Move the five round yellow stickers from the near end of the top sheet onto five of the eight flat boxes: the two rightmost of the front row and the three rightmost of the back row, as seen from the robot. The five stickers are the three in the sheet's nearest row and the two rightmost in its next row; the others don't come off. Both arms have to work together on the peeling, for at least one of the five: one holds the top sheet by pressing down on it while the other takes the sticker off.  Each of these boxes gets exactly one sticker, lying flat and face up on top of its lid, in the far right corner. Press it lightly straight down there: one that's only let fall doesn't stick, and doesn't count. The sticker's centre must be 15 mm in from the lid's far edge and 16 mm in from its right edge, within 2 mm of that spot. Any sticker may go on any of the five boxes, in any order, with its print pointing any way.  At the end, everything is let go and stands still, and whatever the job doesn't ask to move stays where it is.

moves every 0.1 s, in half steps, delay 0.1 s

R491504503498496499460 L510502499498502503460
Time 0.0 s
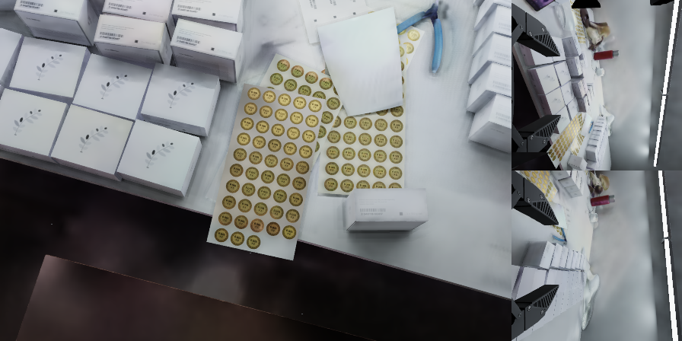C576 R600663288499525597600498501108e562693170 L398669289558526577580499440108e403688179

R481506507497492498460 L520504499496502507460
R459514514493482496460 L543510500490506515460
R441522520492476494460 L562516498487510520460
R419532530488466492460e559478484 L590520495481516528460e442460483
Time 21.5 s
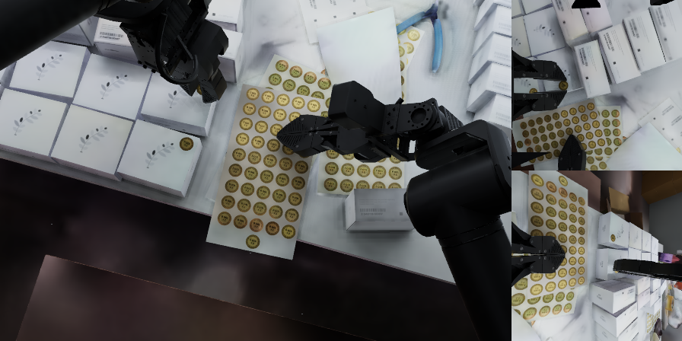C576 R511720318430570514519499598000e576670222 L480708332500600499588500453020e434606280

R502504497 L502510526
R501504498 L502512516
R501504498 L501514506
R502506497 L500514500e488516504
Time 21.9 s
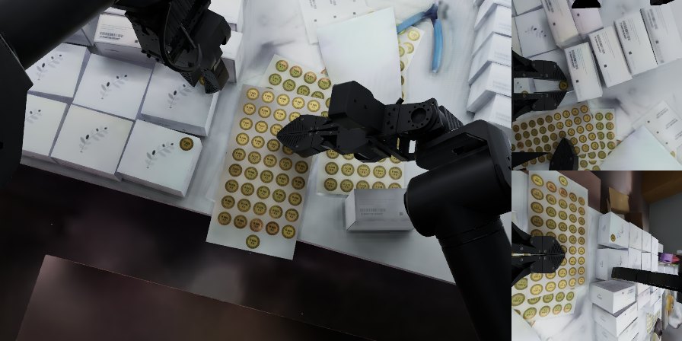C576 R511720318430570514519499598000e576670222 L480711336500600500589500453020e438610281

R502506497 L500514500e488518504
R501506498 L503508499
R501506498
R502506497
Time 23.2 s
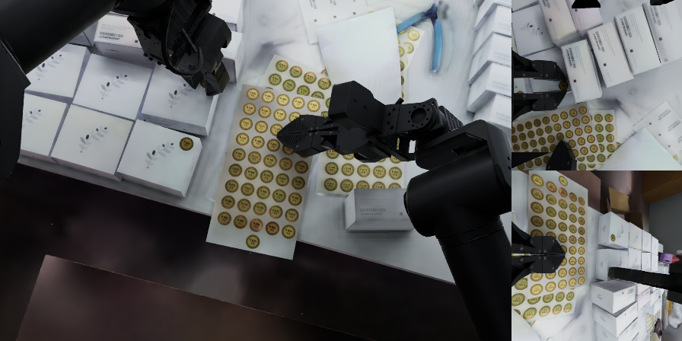C576 R511720318430570514519499598000e576670222 L481713336500600500589500454020e438613281

R501506498 L500508500
R501506498 L500500500
R504504498
R504504498
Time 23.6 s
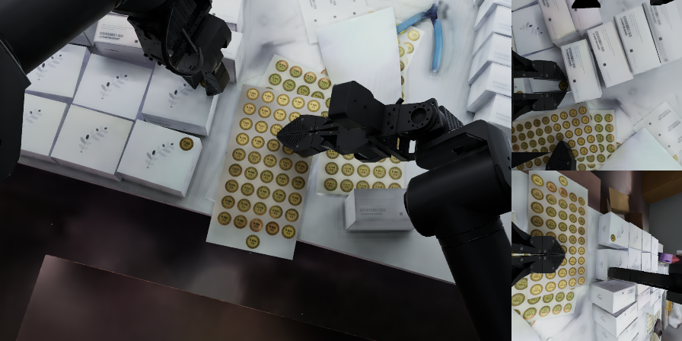C576 R511721318430570514518499598000e576670222 L481713336500600500589500453020e438613281

R501504498
R501504498 L500502500
R502504497 L500504500
R502504497
R501504498
R501504498
R502504497
R504504498
R501504498
R501504498
R502506497
R504506498 L498502499500500500514
R501506498 L498502499500500500511
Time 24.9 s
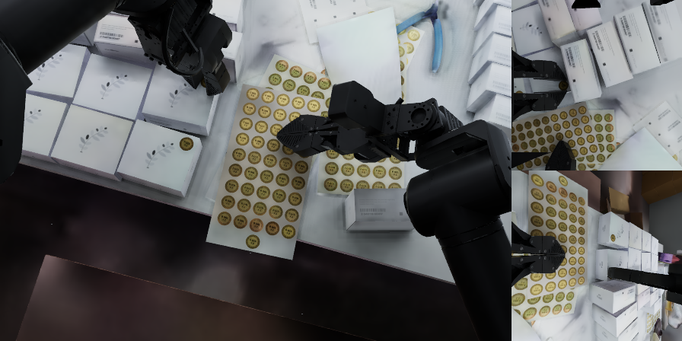C576 R511720318430570514518499598000e576670222 L481713336500600500589500454021e438613281

R501504498 L498502499500500500509
R504504498
R504504498
R501504498
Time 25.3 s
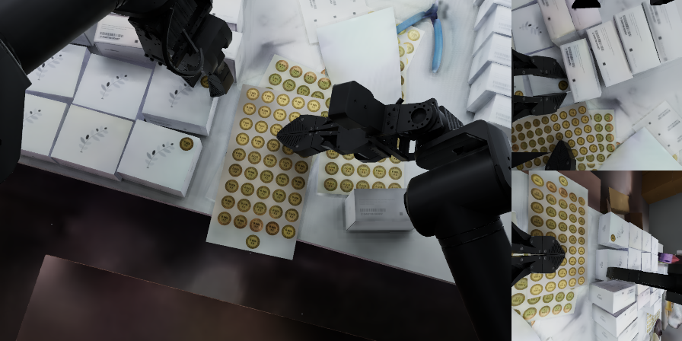C576 R511720318430570514518499598000e576670222 L481713336501600500589500453030e437613281

R501504498
R502504497 L499488497
R504504498 L499474494
R501504498 L509462465500502500500
R501504498 L518456435500506500500
R502504497 L530472398500528500500
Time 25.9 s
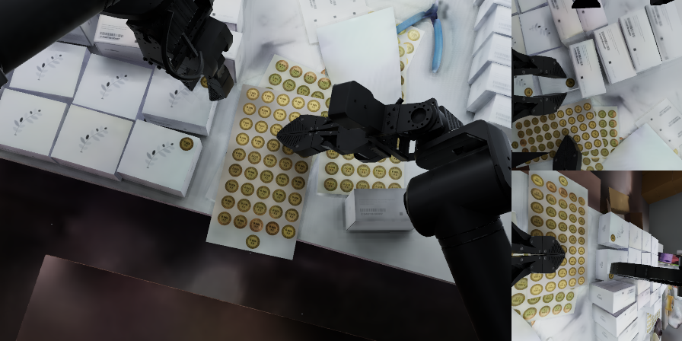C576 R511720318430570514519499598000e576670222 L482707329500600499588500452030e432607281

R504504498 L537488378501546498500
R501504498 L544494366499552497500e465474491
R501506498 L544492366499552497500
R504506498 L545492369499552497500
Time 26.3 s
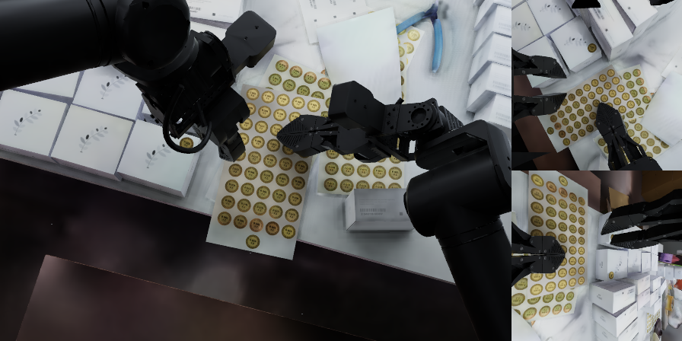C576 R511720318430570514519499598000e576670222 L488707307499600500570500429030e426600279

R504506498 L543494368498552499500
R501504498 L539518381500550500500
R501504498 L537544392501548498500
R504504498 L522564428498526499500
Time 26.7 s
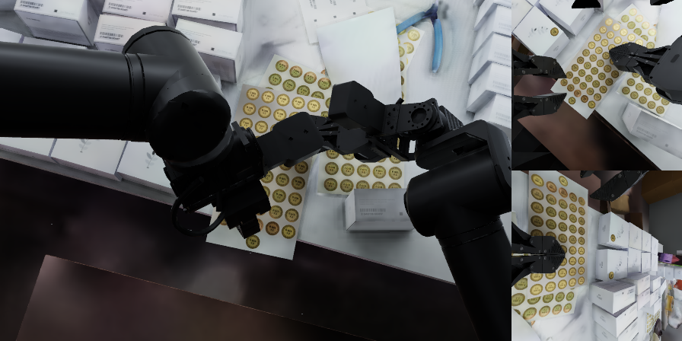C576 R511720318430570514518499598000e576670222 L496711280500600501537501407030e428601279

R504504498 L511572462496508499500
R501504498 L502556489
R501504498 L501538496
R502504497 L503516502
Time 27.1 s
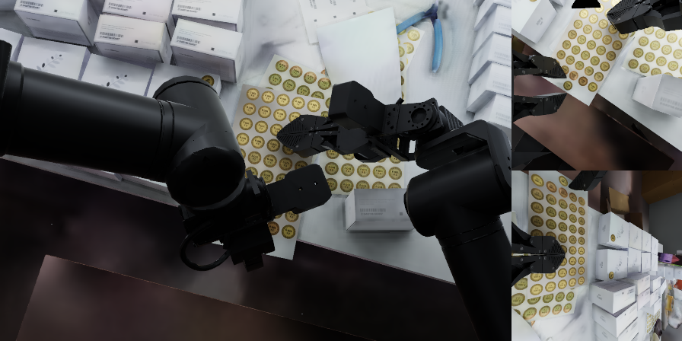C576 R511720318430570514518499598000e576670222 L497721275500600499533499406030e431607281

R504504498 L502506501
R501504498 L503500502
R501506498 L503498502
R502506497
R504504498
R501504498
R501504498
R502504497 L503502499
R504504498 L503504499503500499500
R501506498 L501506498
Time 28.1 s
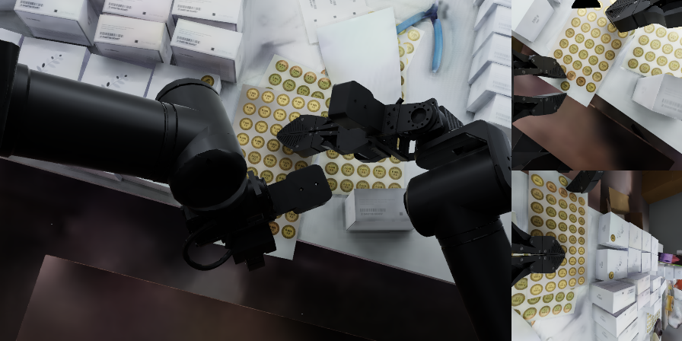C576 R511720318430570514519499598000e576670222 L498723276500600500534500406030e431608281

R501506498 L498510496
R504504498 L497510498
R504504498 L496508499
R501504498 L497508501
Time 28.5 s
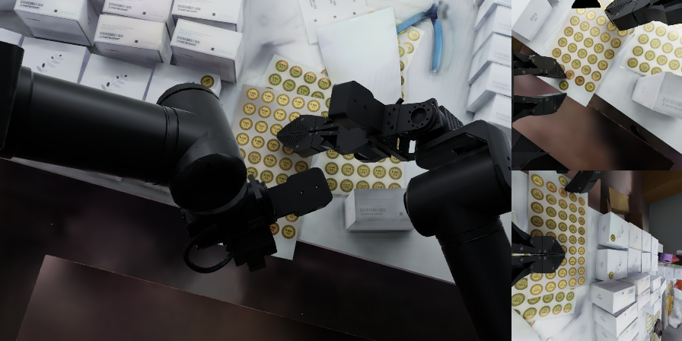C576 R511720318430570514518499598000e576670222 L498724275501600501533500406031e432609281

R501504498 L500500500
R501504498 L500500500
R504504498
R504504498
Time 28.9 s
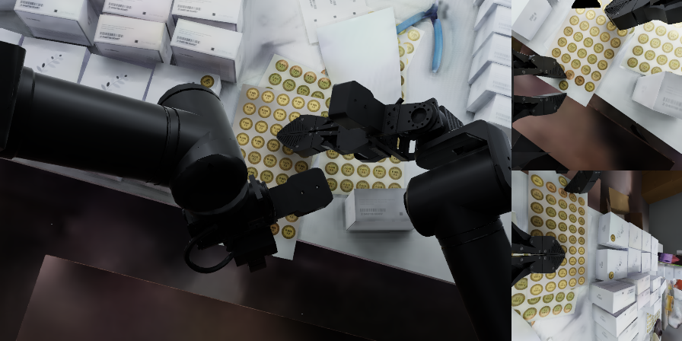C576 R511720318430570514518499598000e576670222 L498724275500600501533500406031e432609281

R501504498 L500502500500500500484
R501504498 L500504500500500500484
R501504498 L499500502500500500487
R504506498 L497496501500500500494
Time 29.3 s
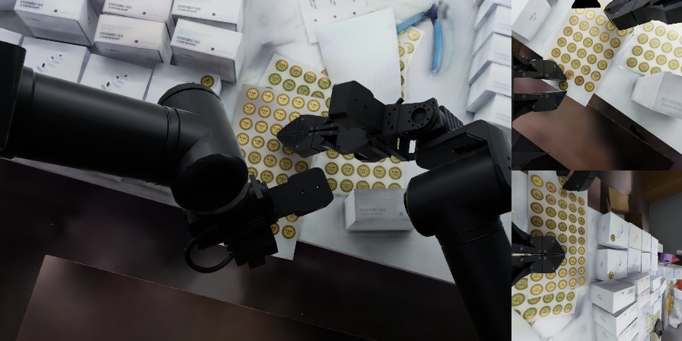C576 R511720318430570514519499598000e576670222 L498724276501600501533500406020e432609281

R504506498 L498490499500500500495
R501506498 L498484499
R501506498 L498482499
R504506498 L498482499500500500506
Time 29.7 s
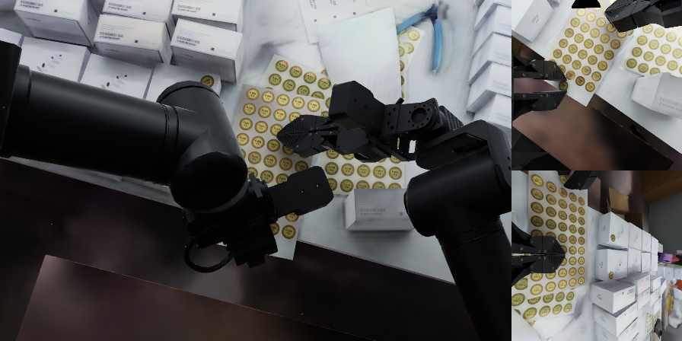C576 R511720318430570514518499598000e576670222 L498722276500600500534500406020e432608281

R504506498 L500488500
R501506498 L500494500
R501506498
R504506498
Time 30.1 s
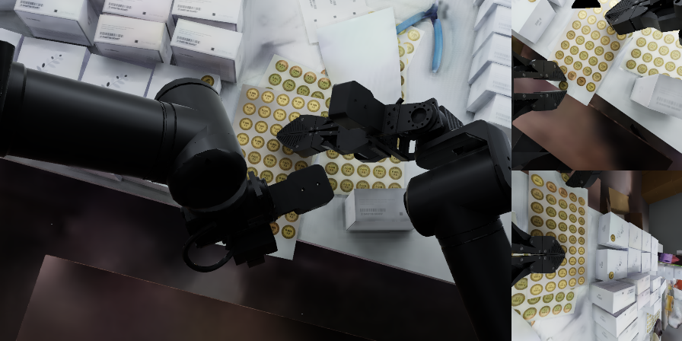C576 R511720318430570514518499598000e576670222 L498720275500600500534500406020e431606280

R504506498
R501506498
R501506498
R504506498
R504506498
R501506498 L500484500
R501506498 L500470500
R504506498 L482444519
R504506498 L462426535500504500500
R501506498 L432448565501508498500
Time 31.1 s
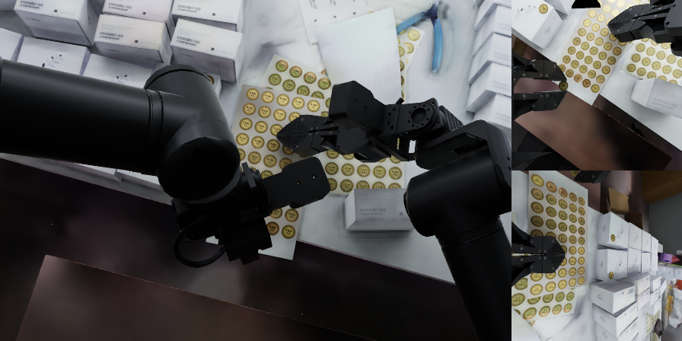C576 R511720318430570514518499598000e576670222 L493710278500600499532499405020e425603279

R501506498 L407478587503510499500
R504506498 L390500592500508500500
R504506498 L395504588498510499500
R501506498 L393508587497510501500
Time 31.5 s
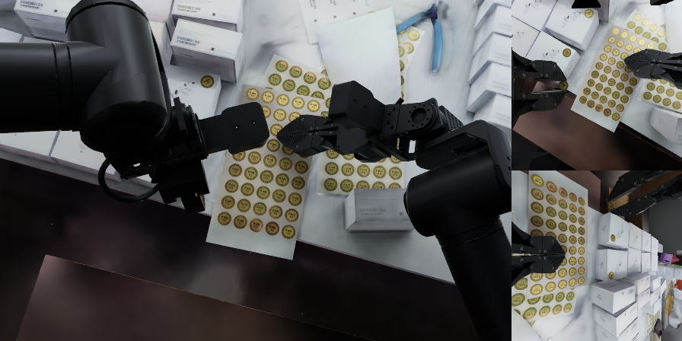C576 R511720318430570514518499598000e576670222 L472708297500600501524501403020e409603276

R501506498 L394508585498510499500
R504506498 L402508574499510502500
R504504498 L410508565499508502500e463494480
R501504498 L438506545
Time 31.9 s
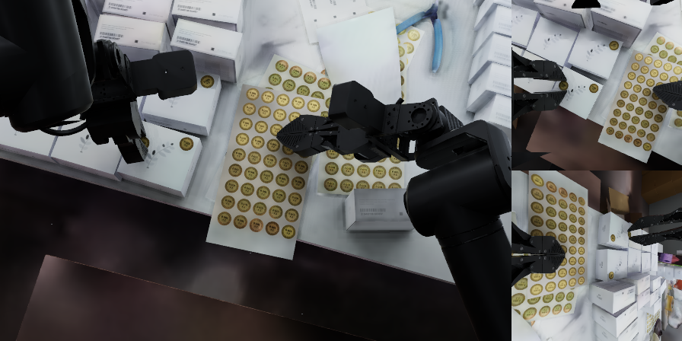C576 R511720318430570514518499598000e576670222 L453709314501600500515500401020e398605273

R501504498 L455506528
R504506498 L481504514
R504504498 L491502506
R501504498
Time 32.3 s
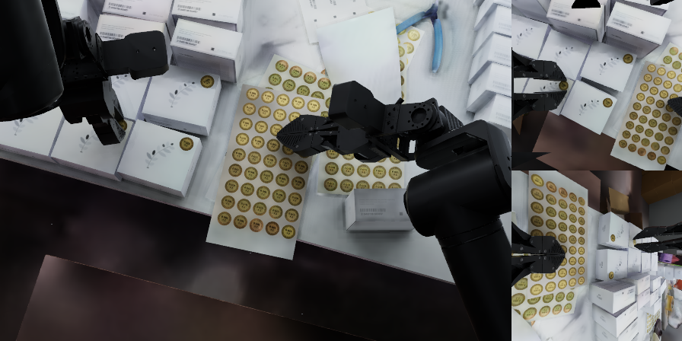C576 R511720318430570514518499598000e576670222 L448710318500600500516500401020e395605271

R501506498
R504506498
R504504498
R501504498
R501506498
R504506498
R504504498 L499502502
R501504498 L498504503
R501506498 L498504503
R504506498 L497506501
R504506498 L500508500
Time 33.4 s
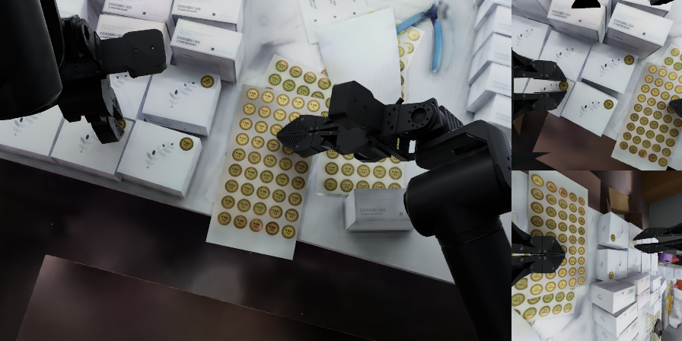C576 R511720318430570514518499598000e576670222 L447710318500600500516500401020e395605271

R501506498 L500510500
R501506498 L500510500
R504506498 L500508500
R504504498 L500508500
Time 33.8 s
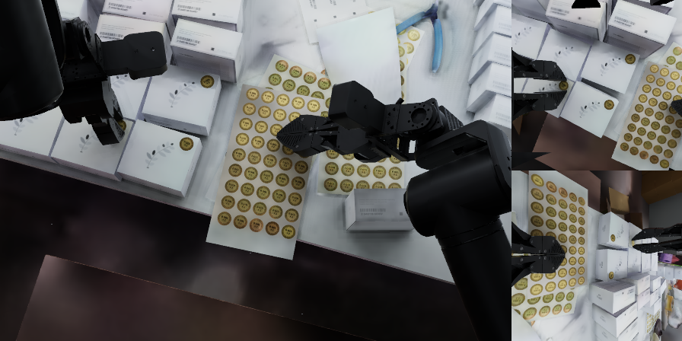C576 R511720318430570514518499598000e576670222 L447712318500600500516500401020e395606271

R501504498 L500508500
R501504498 L500508500
R504506498 L500510500
R504506498 L502508501
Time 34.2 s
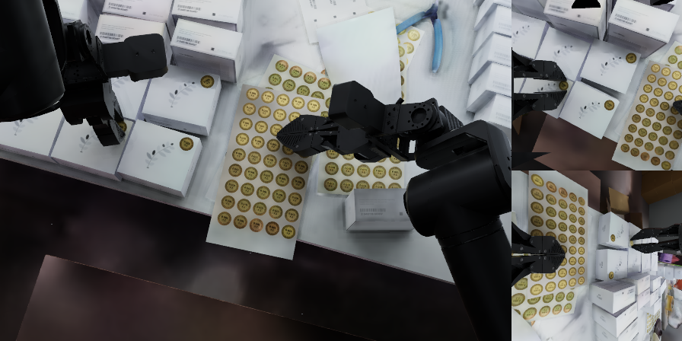C576 R511720318430570514519499598000e576670222 L447713318500600500516500401020e395606272

R501504498 L500500500
R501504498
R504506498
R504504498
R501504498 L500502500
R501506498 L500504500
R504506498
R504504498
R501504498
R501506498
R504506498
R504506498
R501506498
R501506498
R504506498 L500502500500500500514
R504506498 L500502500500500500511
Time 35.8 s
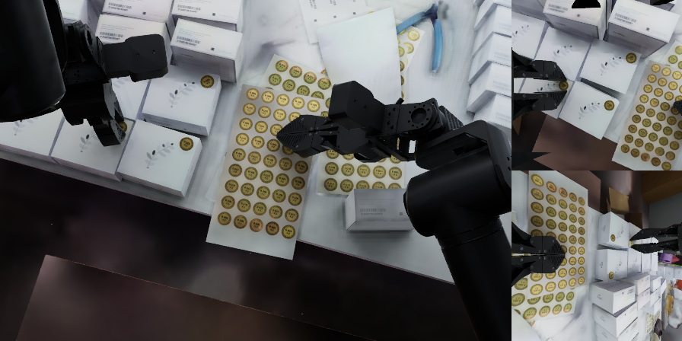C576 R511720318430570514518499598000e576670222 L447713318500600500516500401022e396607272

R504506498 L501502498500500500508
R501506498
R501506498
R504506498
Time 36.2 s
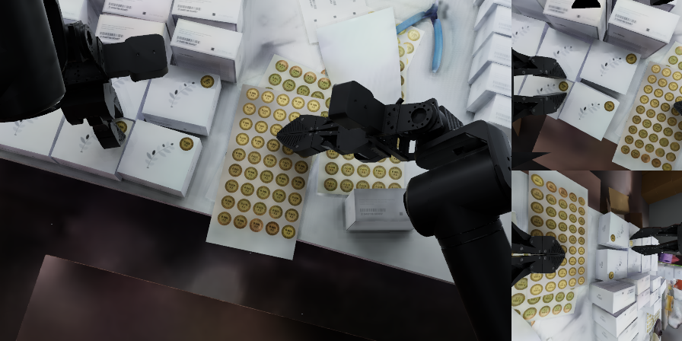C576 R511720318430570514518499598000e576670222 L447713318500600501516501401029e396606272

R504506498
R504504498 L501486496
R501504498 L502472494
R501506498 L535462477
R504506498 L567460458500498500500
R504504498 L602470441501496498500
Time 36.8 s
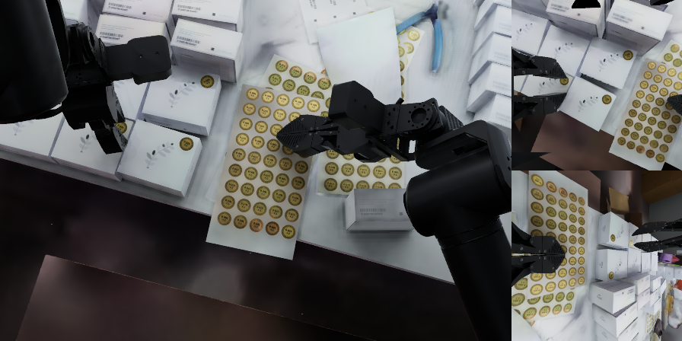C576 R511720318430570514518499598000e576670222 L451709314500600499517499402029e397605272

R501504498 L617486434503492499500
R501506498 L626496428500490500500
R504506498 L626496431500490500500
R504504498 L622496433501490498500
